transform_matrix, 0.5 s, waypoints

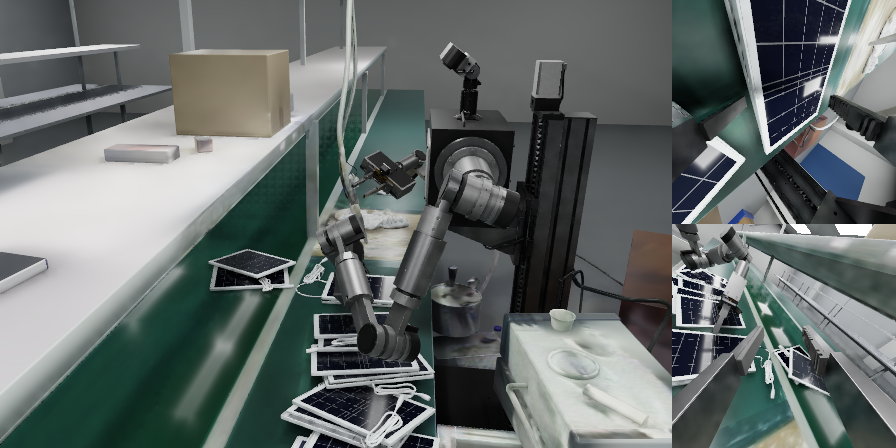R 275 -180 247, 54 83 -14, 76 -41 50, 41. L 238 57 45, -24 -67 -70, 2 -72 69, 87. Camera 122 1425 728, 13 -93 -34, -99 -14 0
right matrix: -0.354 0.762 0.542 0.275 0.380 -0.412 0.828 -0.180 0.855 0.499 -0.143 0.247; gripper: 0.041
left matrix: 0.970 0.016 -0.243 0.238 -0.157 -0.721 -0.675 0.057 -0.186 0.692 -0.697 0.045; gripper: 0.087

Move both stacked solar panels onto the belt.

right matrix: -0.745 0.603 0.284 0.239 0.430 0.108 0.896 -0.076 0.510 0.790 -0.340 0.207; gripper: 0.040
left matrix: 0.970 0.016 -0.243 0.238 -0.157 -0.721 -0.675 0.057 -0.186 0.693 -0.697 0.045; gripper: 0.088
